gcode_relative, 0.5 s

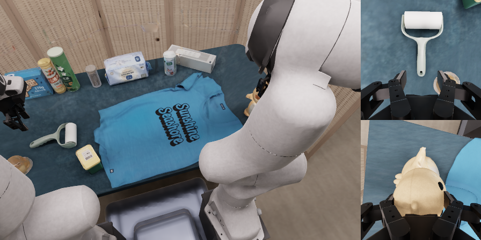R 333 -539 173, 0 1 -100, -23 97 1, 69. L 466 409 162, 0 -4 -100, -100 0 0, 52. Camera -198 -10 861, 57 -17 -80, -29 -96 0

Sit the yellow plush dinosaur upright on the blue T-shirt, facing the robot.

T1 G91 G1 X16.8 Y88.1 Z26.1 A0.2 B-0.1 C16.1 S28.9
T2 G91 G1 X0.0 Y0.0 Z0.0 A0.0 B0.0 C0.0 S51.4
